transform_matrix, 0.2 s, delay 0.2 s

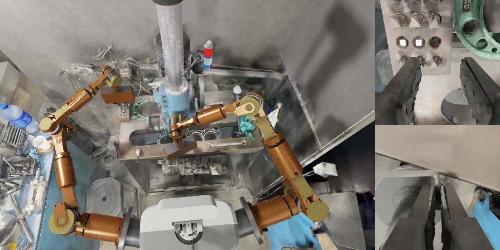R 333 2 38, 10 -8 -99, 33 -94 11, 3. L 614 312 115, 0 0 -100, -1 -100 0, 24. Camera -84 -1 1084, 49 -3 -87, -8 -100 -1
right matrix: 0.939 0.327 0.104 0.333 0.336 -0.939 -0.077 0.002 0.073 0.108 -0.992 0.038; gripper: 0.003
left matrix: 1.000 -0.009 0.000 0.614 -0.009 -1.000 0.005 0.312 0.000 -0.005 -1.000 0.115; gripper: 0.024

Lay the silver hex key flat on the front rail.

right matrix: 0.976 0.078 0.201 0.368 0.102 -0.989 -0.109 0.061 0.190 0.127 -0.973 0.039; gripper: 0.000
